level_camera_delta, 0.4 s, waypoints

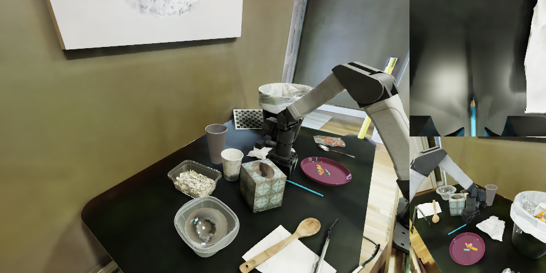R 327 516 633, -1 100 0, 68 1 73, 28. Camera 546, -1 46 89, 100 3 0

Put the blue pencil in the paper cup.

R499520500499500500501
